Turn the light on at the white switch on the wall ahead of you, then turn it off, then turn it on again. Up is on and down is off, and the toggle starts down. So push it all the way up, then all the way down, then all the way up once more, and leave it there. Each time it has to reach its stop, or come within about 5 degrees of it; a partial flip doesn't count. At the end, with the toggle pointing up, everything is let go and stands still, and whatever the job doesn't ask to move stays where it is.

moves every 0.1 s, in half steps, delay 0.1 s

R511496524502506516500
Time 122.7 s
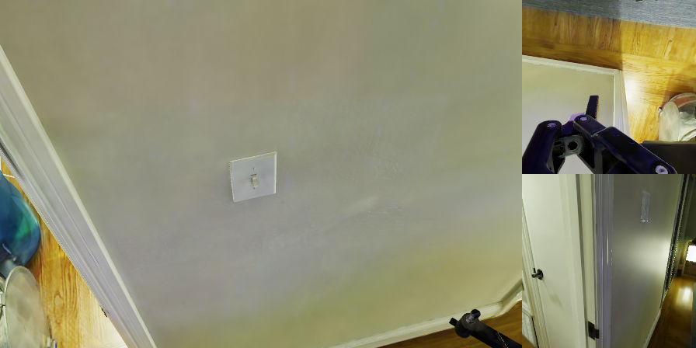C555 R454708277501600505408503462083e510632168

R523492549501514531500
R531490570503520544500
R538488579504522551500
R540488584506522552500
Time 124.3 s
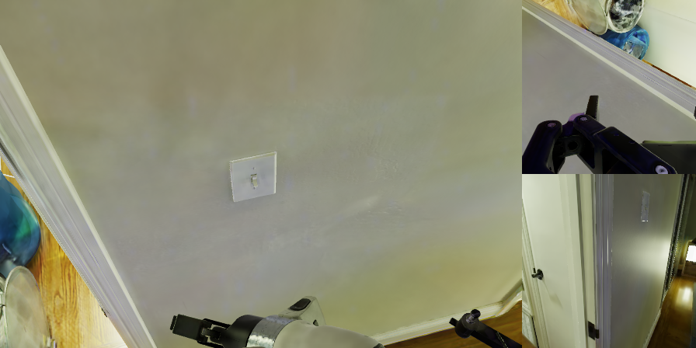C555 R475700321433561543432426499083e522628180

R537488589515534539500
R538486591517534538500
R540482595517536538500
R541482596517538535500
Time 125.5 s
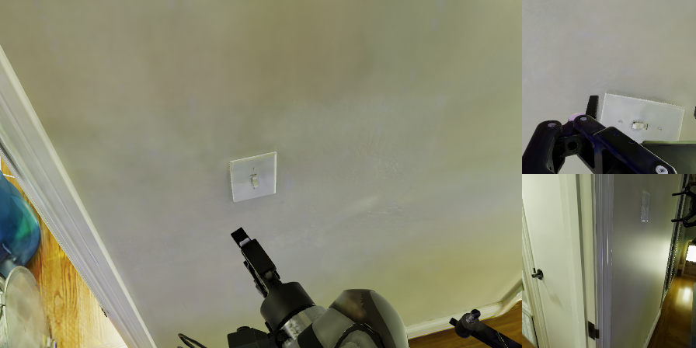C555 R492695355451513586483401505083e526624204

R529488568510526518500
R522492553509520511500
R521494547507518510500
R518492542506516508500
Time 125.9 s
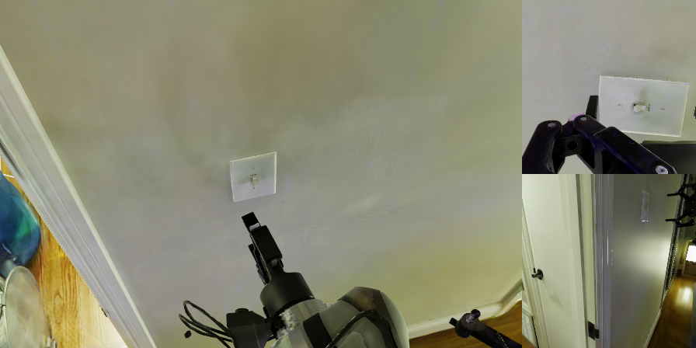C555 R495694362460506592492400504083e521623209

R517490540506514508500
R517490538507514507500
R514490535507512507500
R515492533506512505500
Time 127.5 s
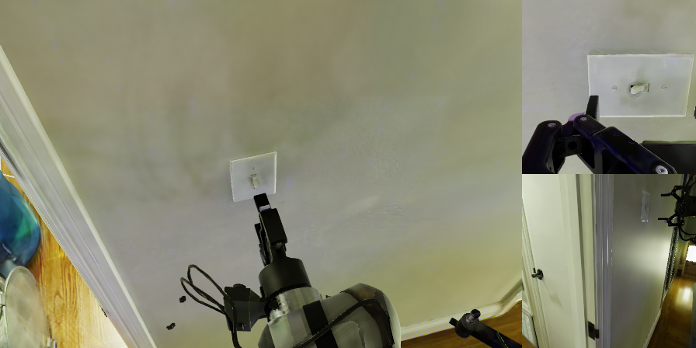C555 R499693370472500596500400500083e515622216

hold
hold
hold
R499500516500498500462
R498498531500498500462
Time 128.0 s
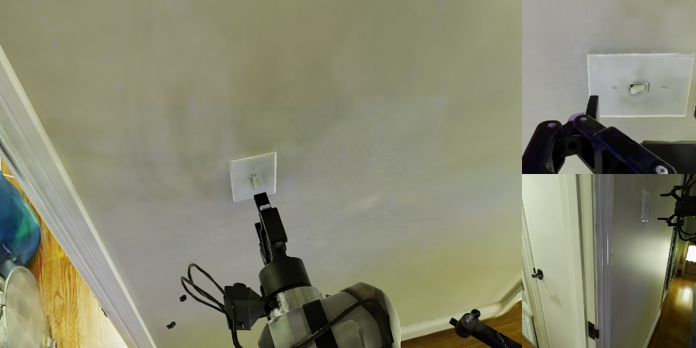C555 R499692370472500596500400500081e514622217

R497500535500498500465
R494502538499498501475
R493506537497498503483
R494506536496500504493
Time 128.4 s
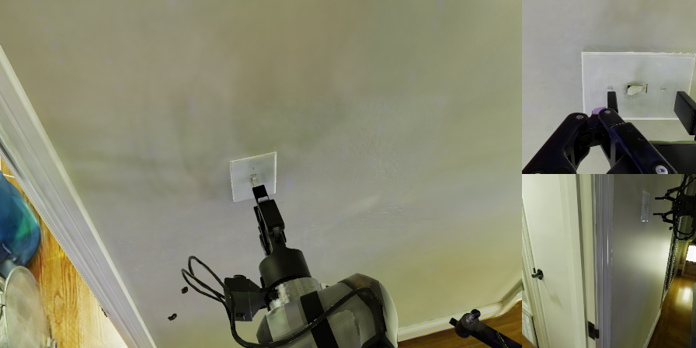C555 R499691374472499596498400498045e512622220

R495506531496500504500
R498506523496500504500
R498506520496498504483
R498504520497500506483
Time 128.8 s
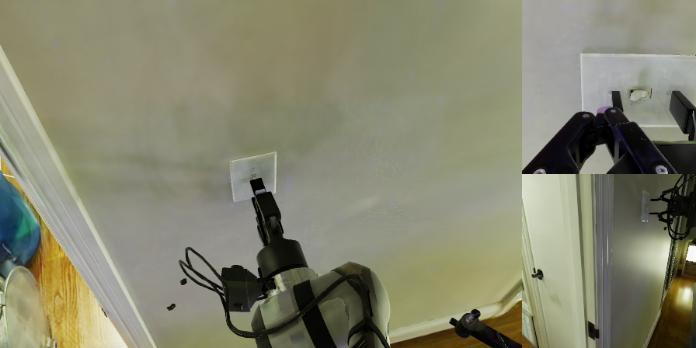C555 R498692378472499596497400498043e508622224

R498504523497500506486
R496504519497500506495
R498506514497498506500
R499504507497498506500
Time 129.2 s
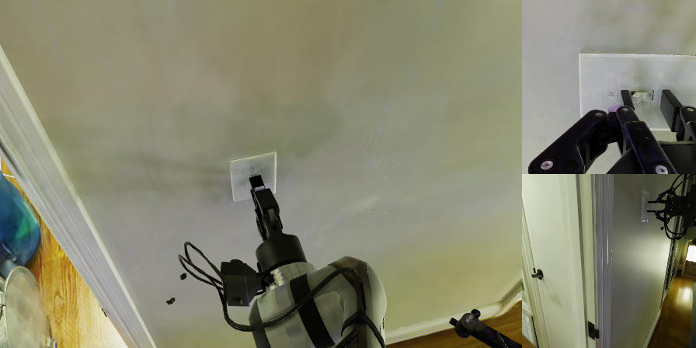C555 R498692380472499596497400498029e506623226

R500504506496498507500
R500504503495498506500
R501502501496498504500
R501504501
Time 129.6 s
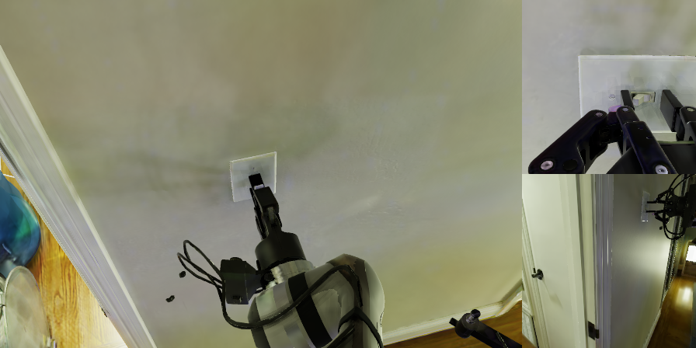C555 R498692381472499596499400498029e505623227

R500504500
R501504499
hold
hold
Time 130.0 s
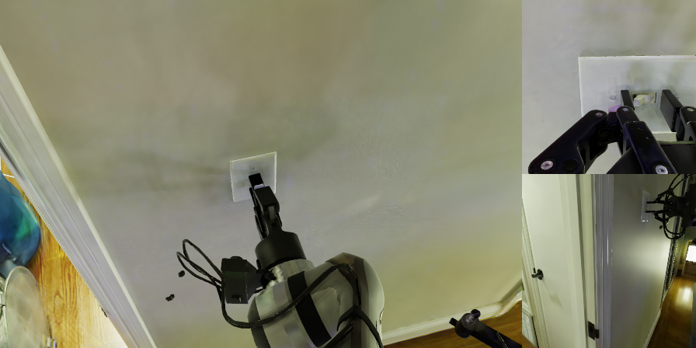C555 R497692381471499596500400499029e505623227

hold
hold
hold
hold
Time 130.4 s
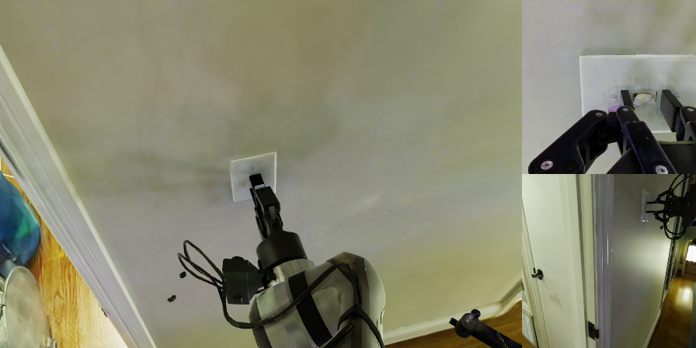C555 R498692381471500596500400499029e505623227

hold
R499478499
R497456497
R498436493
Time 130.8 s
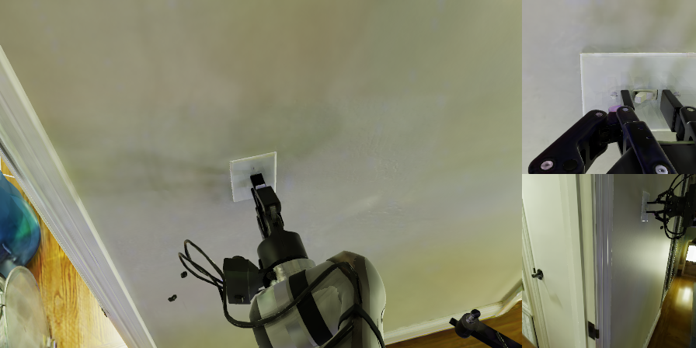C555 R498691381472501596499400500029e506623226

R498422487
R498428490506500505500
R497436494509500505500
R497464497509500505500
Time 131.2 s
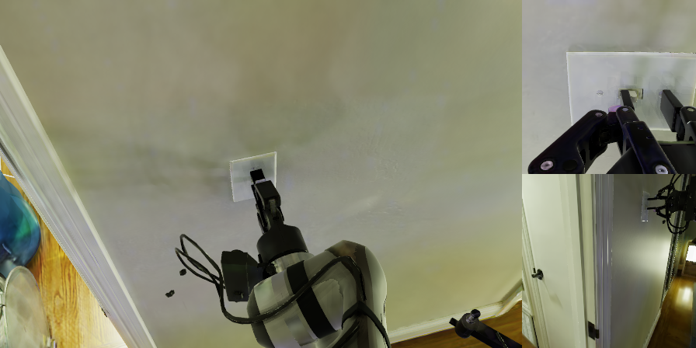C555 R498687380472504596498400503029e508622224

R497488497507500504500
R497498497509498503500
R497506497509498503500
R497512497509498503500
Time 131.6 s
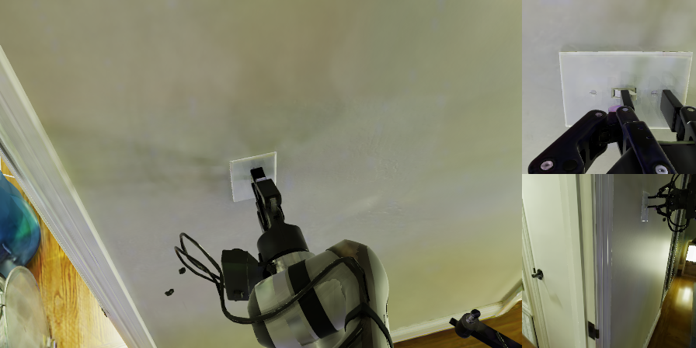C555 R498687380472503596499400503029e508622223

R496518496507500504500
R496520496506500503500
R494520500506500503500
R496518504507500504500
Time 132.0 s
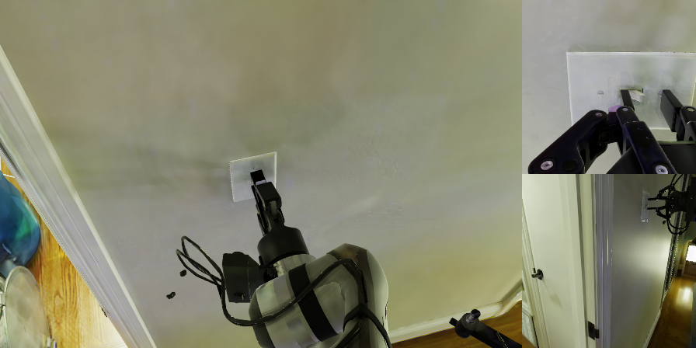C555 R498689380471503596498400503029e507622224

R496516504507500504500
R497512503506502505500
R499508501504502504500
R500502500506502505500
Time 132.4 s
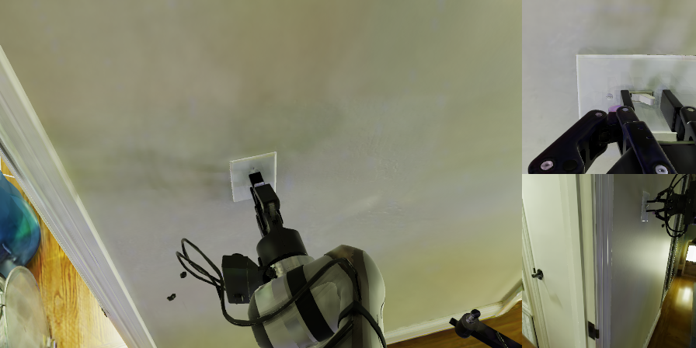C555 R498692381471503596498400503029e506623226

R500498500506502505500
R500498500507502504500
R500498500507502504500
R501500499506502503500
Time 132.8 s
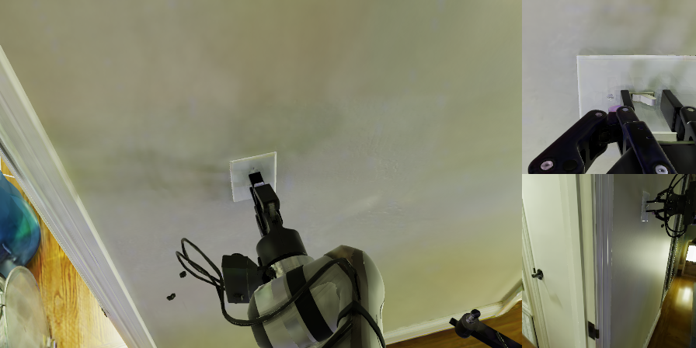C555 R497691381471501596499400501029e505623226

hold
R503522497
R501540496
R503558491
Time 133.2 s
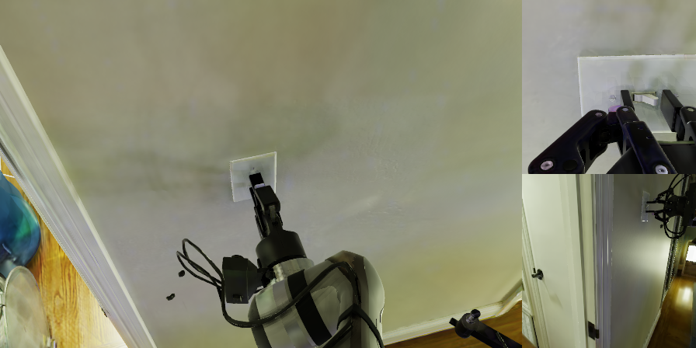C555 R498692381471499596502400499029e505623227

R504574487
R504572487494502495500
R502566489490502493500
R502532489490500493500
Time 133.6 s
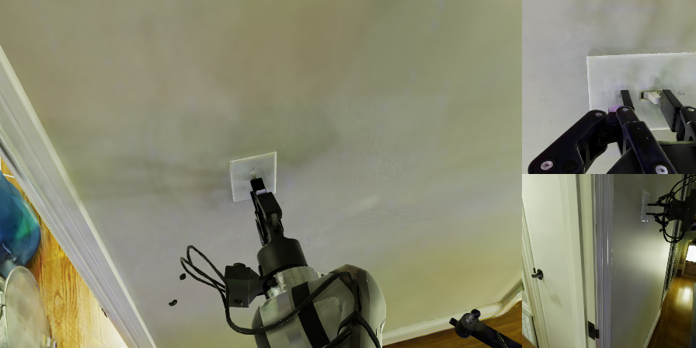C555 R498696380472496596503400497029e503623229

R501490487493500493500
R501472490493500493500
R500458492493500493500
R494460500494498495500
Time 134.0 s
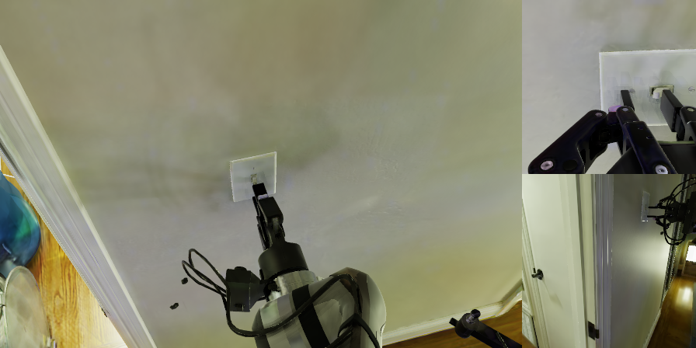C555 R499696379473497596502400498029e504623228

R489472506494498495500
R488486510496496493500
R486496509496496493500
R490500507494496495500
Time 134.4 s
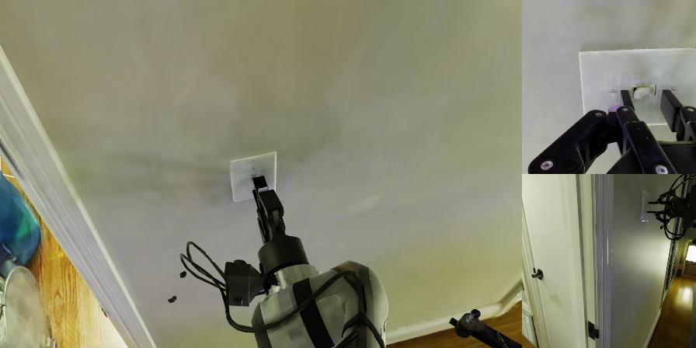C555 R499692380473497596503400497029e505623226

R492502506494496495500
R492502506494498495500
R492500506494498495500
R492500506494498495500
R493500504494498495500
R494500503496498496500
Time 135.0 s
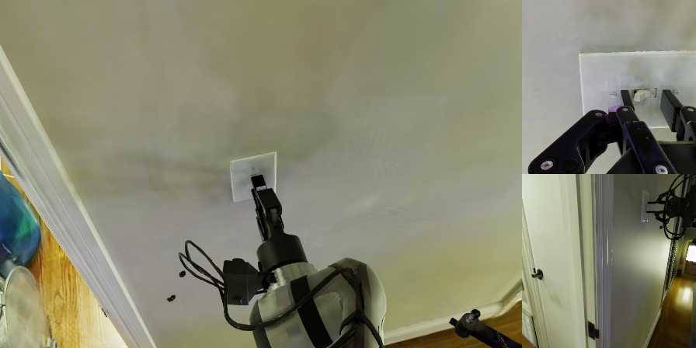C555 R498692381473499596501400499029e505623227

R496500502
hold
hold
hold
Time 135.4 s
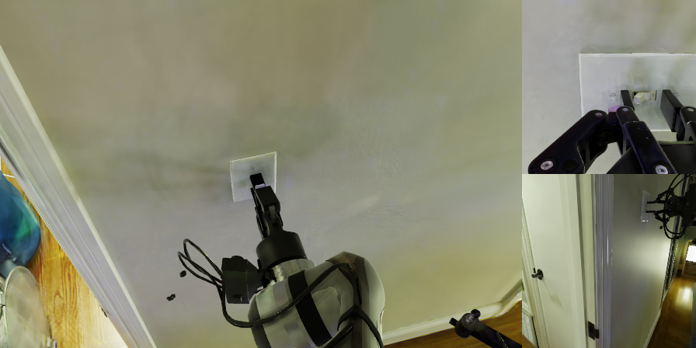C555 R498692381472500596499400500029e505623227

hold
R499480499
R500458497
R501438493
R501422487
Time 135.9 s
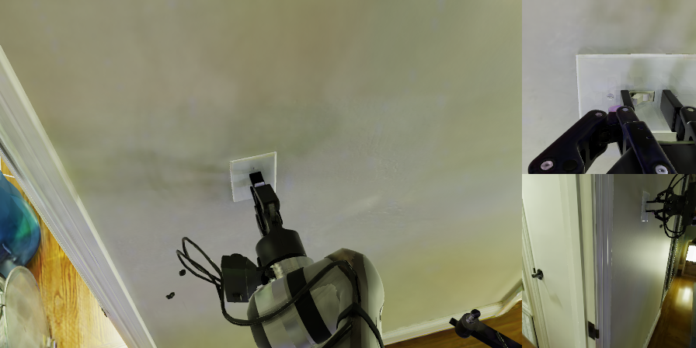C555 R498691381472503596498400502029e506623226

R501428490506498503500
R501434493509498505500
R501446496509498505500
R501460496509500505500
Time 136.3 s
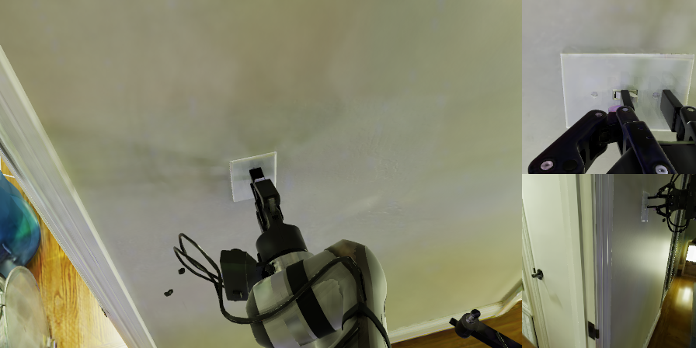C555 R498687380472504596498400504029e508622223

R504450481509500505540
R509440464509500505540
R514428442507500504540
R520426420507500501540
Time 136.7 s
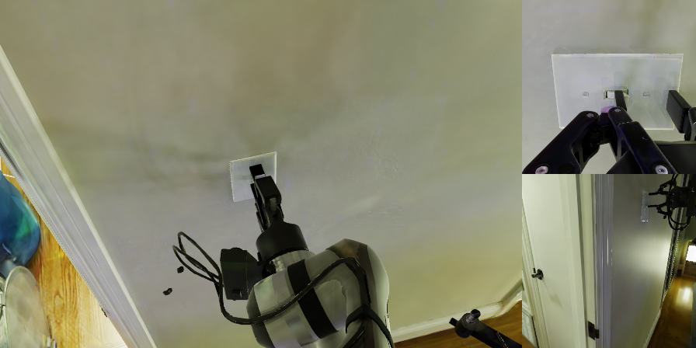C555 R498683379472503596500400503048e511622219

R516444427507500501534
R512464440508498500526
R504482457507498498518
R499496472506498497509
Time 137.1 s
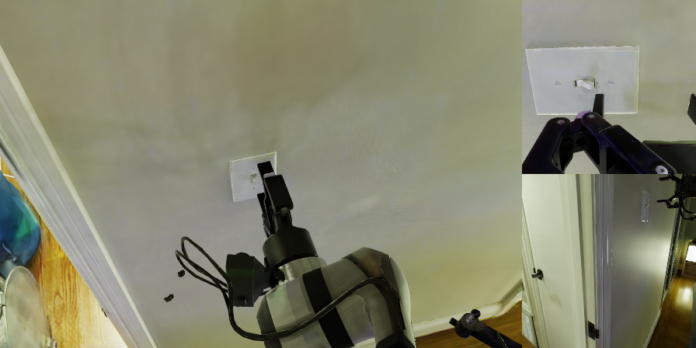C555 R501675372472501596502400501082e517622211

R497502480
R495502485
R498500487
R503496491
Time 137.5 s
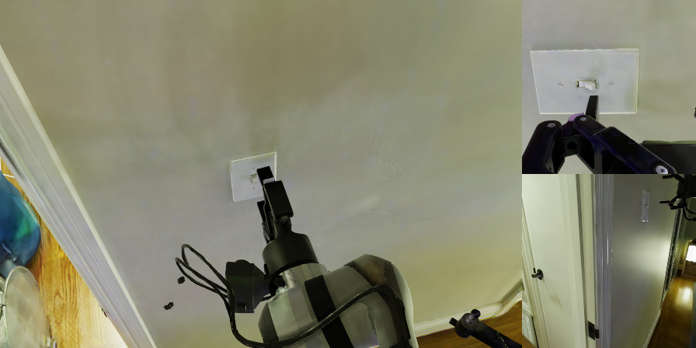C555 R500676370471501596500400501083e519622209

R504494496
R503494497
R500494500
hold
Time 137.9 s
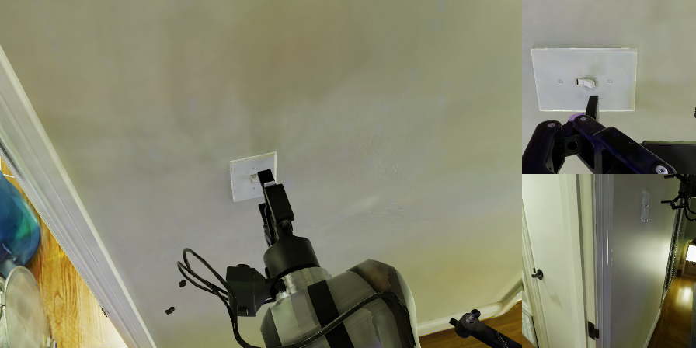C555 R501676369472500596500400500083e520623208

hold
hold
R500502503
R502502504
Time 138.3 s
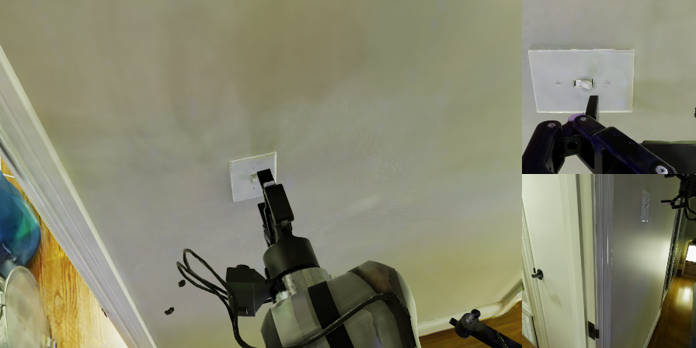C555 R500676369471499596500400499083e520623208

R502502504
R502502504
R502502504
R502502504
R502502504
R502502504
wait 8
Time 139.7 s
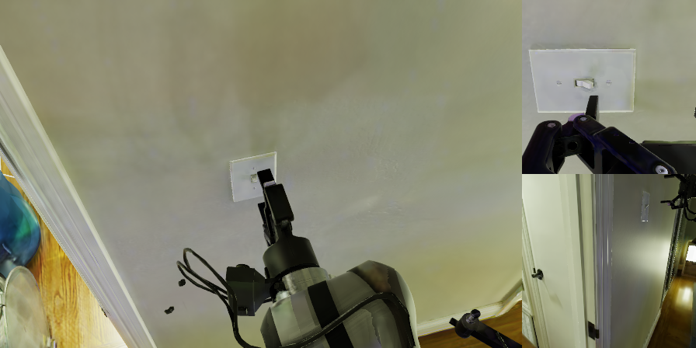C555 R501676370472499596500400499083e519622208

hold
hold
hold
hold
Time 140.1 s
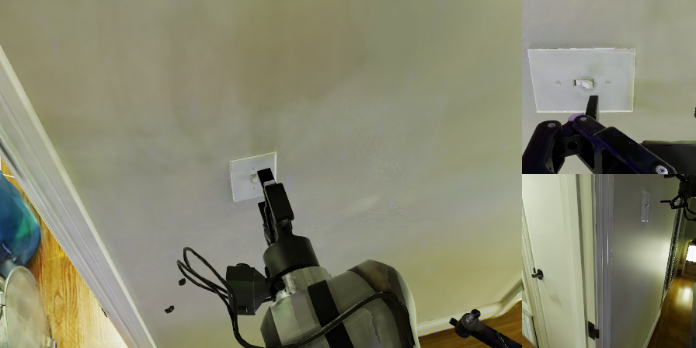C555 R501676370472499596500400499083e519622209

hold
hold
hold
hold
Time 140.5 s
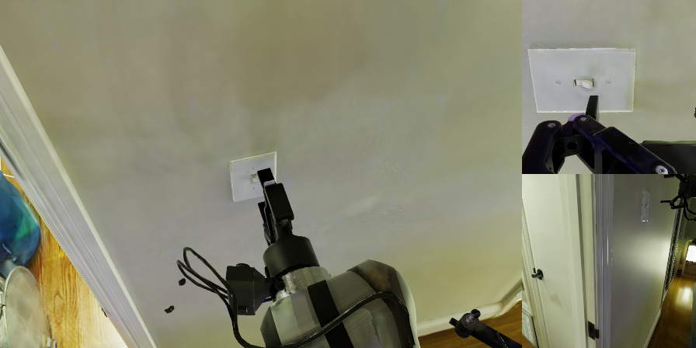C555 R501676370472499596500400499083e519622209

done
